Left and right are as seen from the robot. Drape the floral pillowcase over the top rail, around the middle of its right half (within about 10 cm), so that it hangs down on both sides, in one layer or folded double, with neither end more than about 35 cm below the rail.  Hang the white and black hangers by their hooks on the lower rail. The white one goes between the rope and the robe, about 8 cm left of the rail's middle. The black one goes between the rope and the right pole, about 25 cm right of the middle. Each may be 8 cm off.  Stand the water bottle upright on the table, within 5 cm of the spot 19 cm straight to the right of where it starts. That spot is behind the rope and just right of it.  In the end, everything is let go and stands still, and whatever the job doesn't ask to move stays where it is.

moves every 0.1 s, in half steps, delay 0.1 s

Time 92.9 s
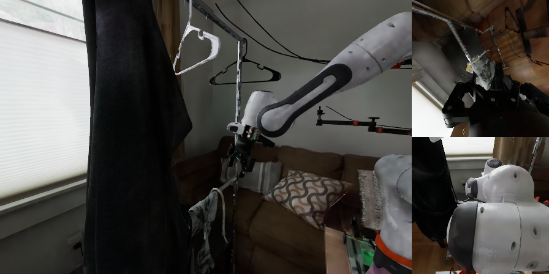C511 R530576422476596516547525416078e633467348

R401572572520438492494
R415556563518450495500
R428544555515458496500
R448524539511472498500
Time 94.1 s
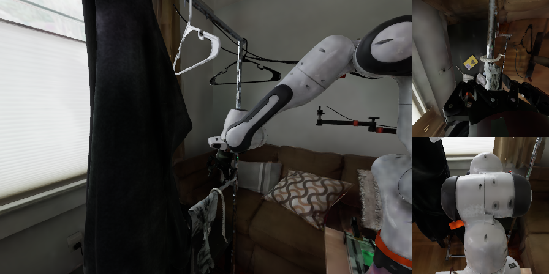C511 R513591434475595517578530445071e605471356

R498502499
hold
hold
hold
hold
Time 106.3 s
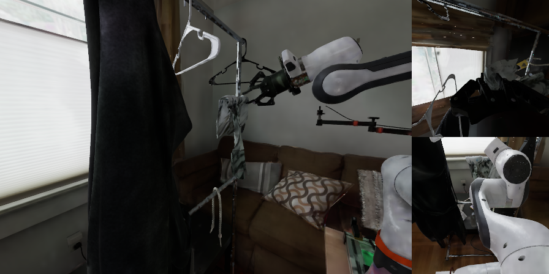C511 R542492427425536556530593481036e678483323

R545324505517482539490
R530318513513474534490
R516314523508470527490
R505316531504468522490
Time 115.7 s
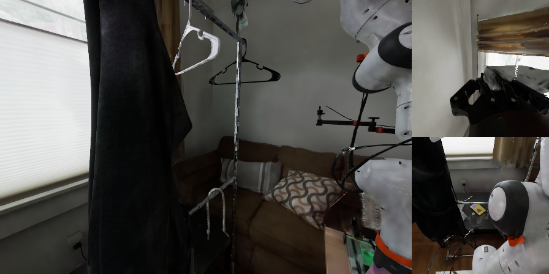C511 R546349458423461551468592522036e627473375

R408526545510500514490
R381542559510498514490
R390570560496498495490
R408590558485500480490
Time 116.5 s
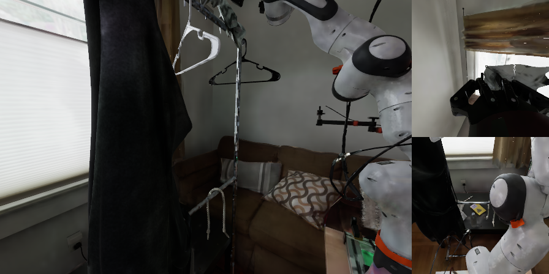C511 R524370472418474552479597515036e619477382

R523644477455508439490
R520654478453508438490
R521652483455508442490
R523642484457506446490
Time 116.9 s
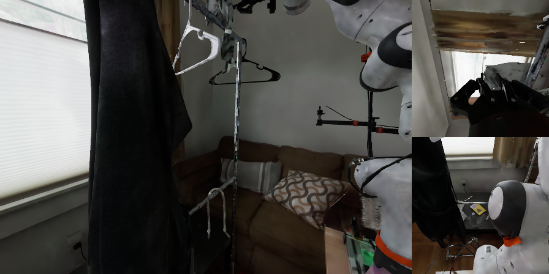C511 R528388469417511555511599496036e630472373

R518622488463506455490
R515606489467506463490
R510578492475506473490
R503560495480506479490
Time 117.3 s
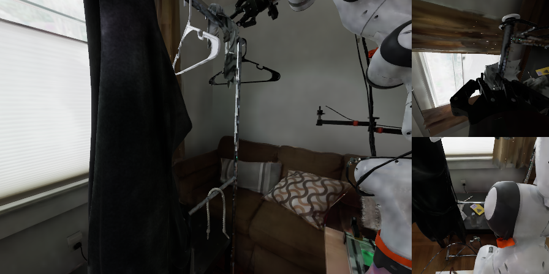C511 R530408469424539551534592480036e630471371

R501540496485504487490
R498536496486504488490
R497532498489504492490
R497526498490504493490
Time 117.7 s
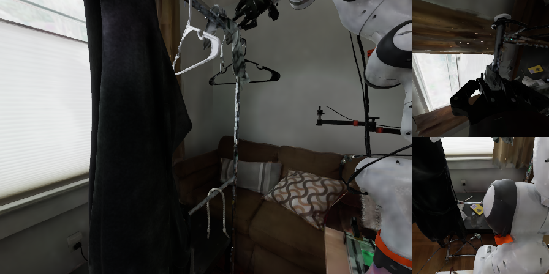C511 R531411468426545550538590477035e629471371

R496524499492504494490
R496518499493504495490
R497506498497504498490
R502496497
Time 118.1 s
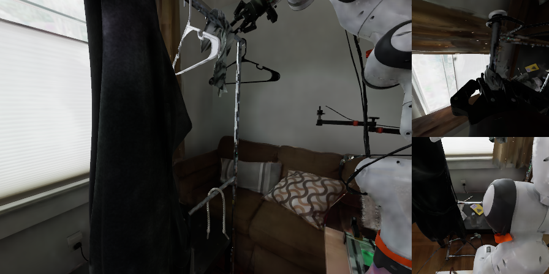C511 R530415468427548549540588473035e628471371

R505492496
R505492496
R506492499
R506492499
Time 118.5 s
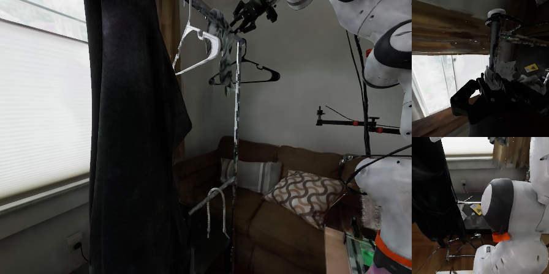C511 R530415468428549550541587472035e627471371

R503494500
hold
hold
hold
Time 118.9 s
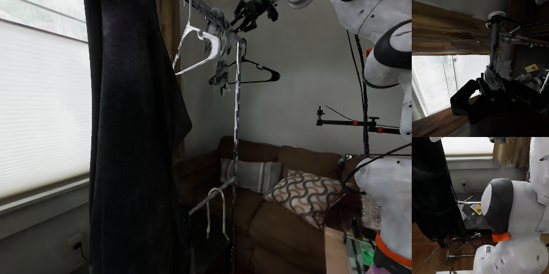C511 R530414468428549550540587473035e627471371

hold
hold
hold
hold
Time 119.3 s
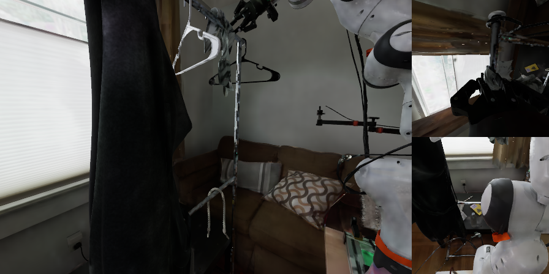C511 R530414468428549550540587473035e627471371

hold
hold
hold
hold
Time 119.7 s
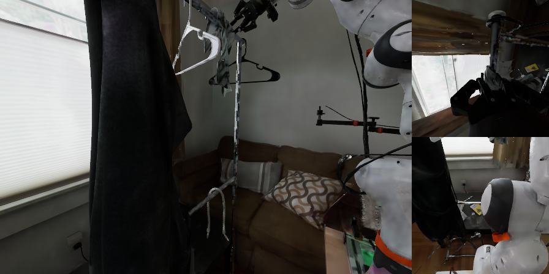C511 R530414468428549550540587473035e627471371

hold
hold
hold
hold
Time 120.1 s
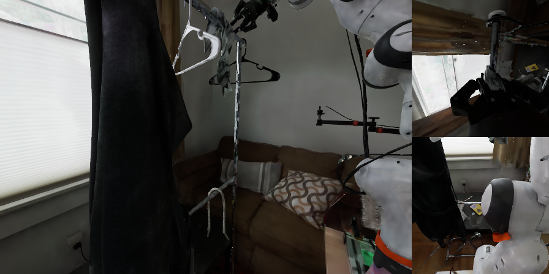C511 R530414468428549550540587473035e627471371

hold
hold
hold
hold
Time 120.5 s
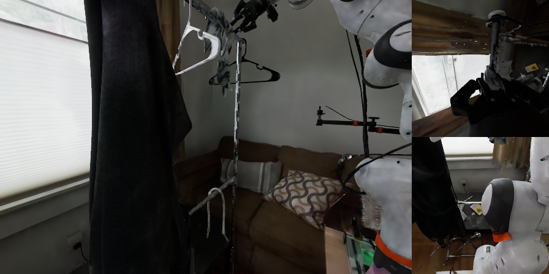C511 R530414468428549550540587472035e627471371

hold
hold
hold
hold
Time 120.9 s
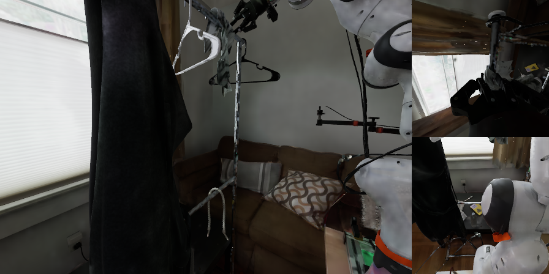C511 R530414468428549550540587472035e627471371

hold
hold
hold
hold
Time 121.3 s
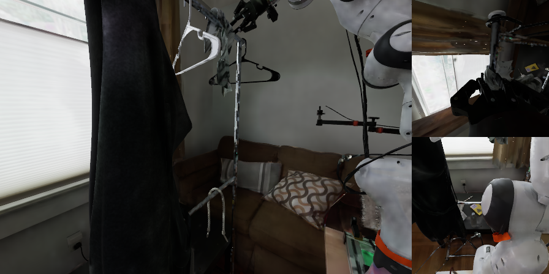C511 R530414468428549550540587472035e627471371

hold
hold
hold
hold
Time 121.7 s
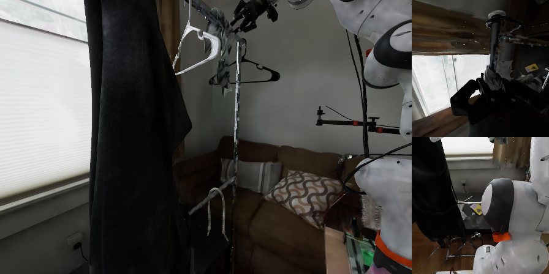C511 R530414468428549550540587473035e627471371

hold
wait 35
R500500500500500500525
R500500500500500500525
R500500500500500500525
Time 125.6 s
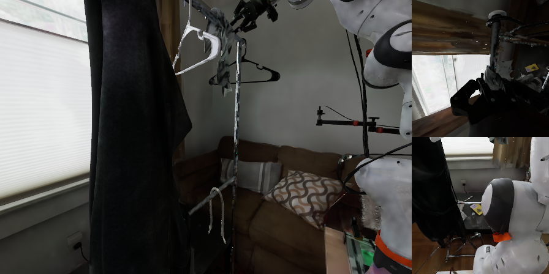C511 R530414468428549550540587473039e627471371

R502500501500500500518
R500500500500500500509
hold
hold
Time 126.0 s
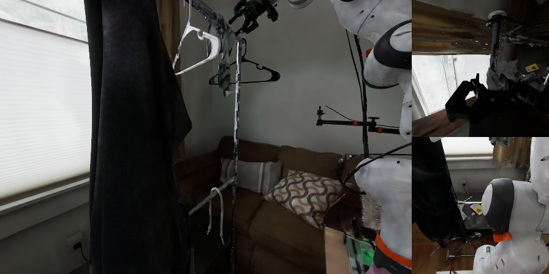C511 R530414468428548550540587473060e627471371

hold
hold
hold
hold
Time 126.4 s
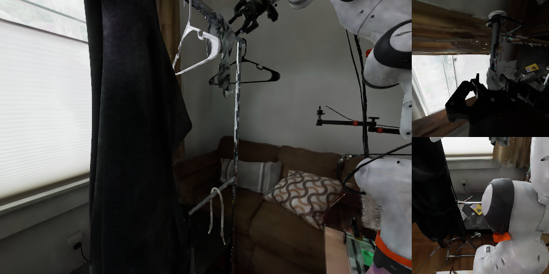C511 R530414468428548550540587473060e627471371

hold
hold
R514496490
R531492480
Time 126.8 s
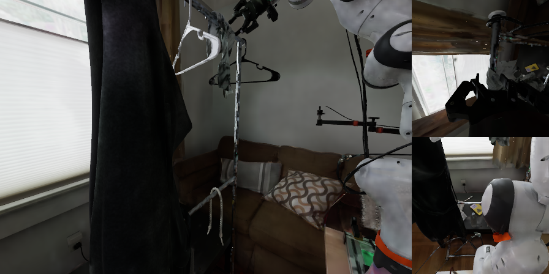C511 R530414468428548550540588473060e628471371

R553494466
R568500455495502497500
R576516443491502491500
R579532436486502488500
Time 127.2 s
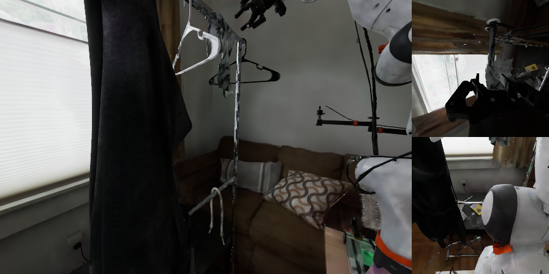C511 R538410462428547550540588474060e634470366

R588578415473506479500
R595618395462510471500
R590660385454516465500
R580686382450520463500
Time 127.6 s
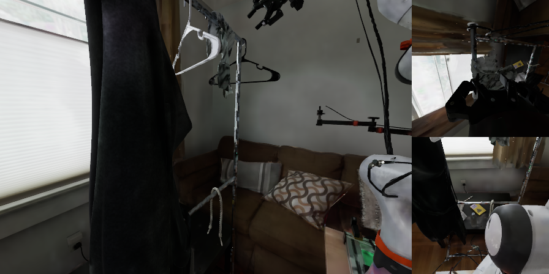C511 R551417449435560546548580464060e646469360

R557712394450530467500
R542728405450538470500
R527742416455546474500
R518750422456550476500
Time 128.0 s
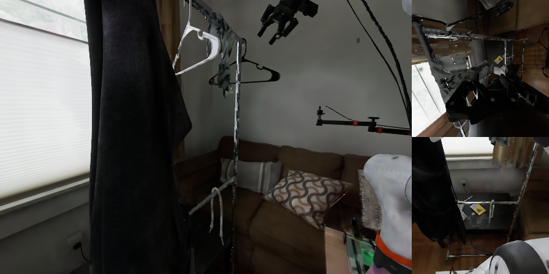C511 R559442433451579538552561441060e658471352

R510754429459554479500
R507754434461558483500
R501750442464560485500
R495746448468562490500
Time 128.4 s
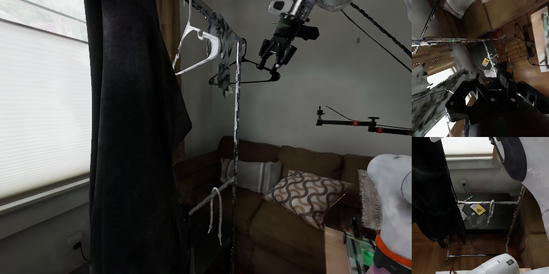C511 R558475421469590530541541419060e666474345

R490744452469562493500
R485742451470562494500
R481740450471560497500
R477736452473560501500
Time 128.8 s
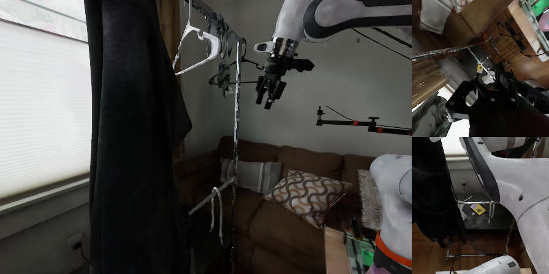C511 R555508414483595525519528406060e667474341

R472734456474558502500
R470734459476558503500
R466734464478556504500
R464734468479556502500
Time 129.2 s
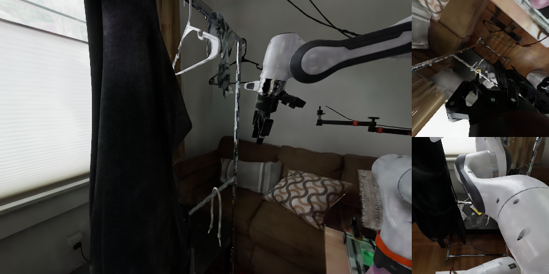C511 R548540406488597519495518402060e663473339

R462732471482554505500
R458732473484554506500
R456732476487554505500
R455732481487552505500
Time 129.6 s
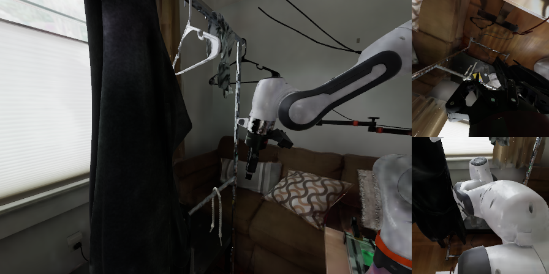C511 R540572400487598515473511404060e649469341

R453732484489552505500
R452734488491552506500
R450736492493550507500
R450736495493550507500
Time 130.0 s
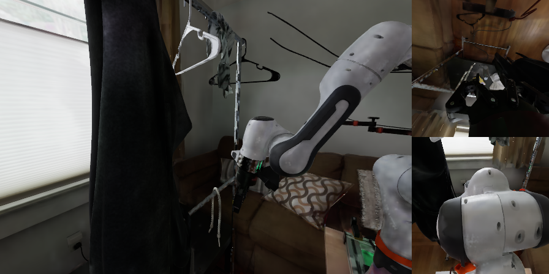C511 R531602394485598515454506411060e623467348

R445726506499544509500
R438716515505540513500
R428698530513532519506
R425686545522526525506
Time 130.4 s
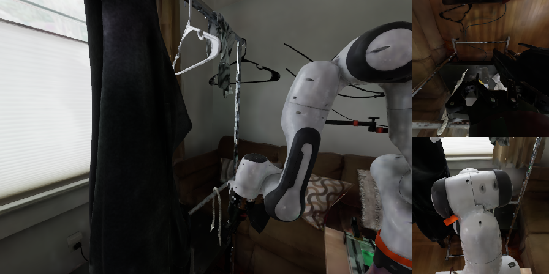C511 R522631390479597516439500421061e590479353

R422670563530522531509
R419658575536518535505
R419640585543512540509
R417626591545508544506
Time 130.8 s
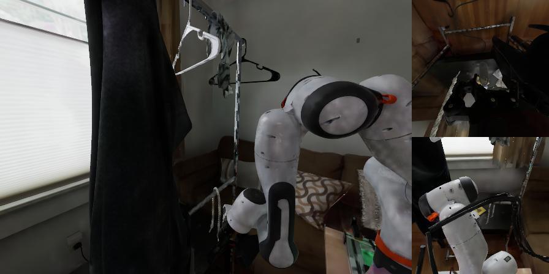C511 R509653392465589528434497425072e563504345

R419610595547504545508
R421598596548502546505
R434576588541500539506
R446560577536500532500
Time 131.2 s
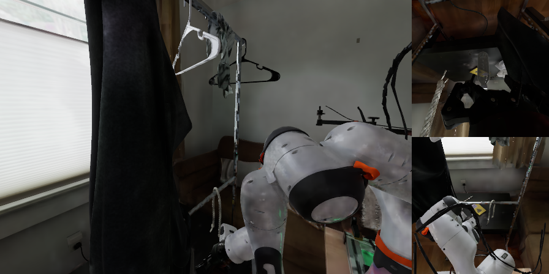C511 R497667399448573544433498425082e551536333

R467534562524500522500
R481514552517502514500
R492500546511504508500
R502490543508506506500
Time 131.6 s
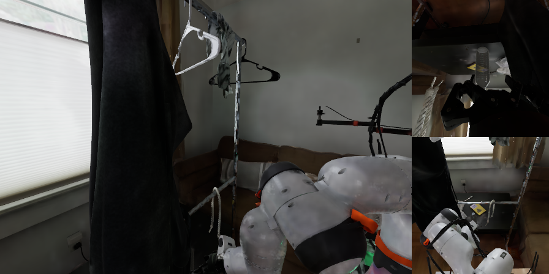C511 R491675403440563550436499424084e551555330

R507488539507508505500
R513490538506508502500
R514496532504506501500
R512500521
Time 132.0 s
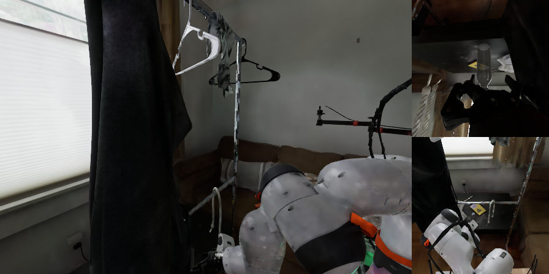C511 R490673406440561552434500425084e551556330

R508502510
R503502502
hold
hold
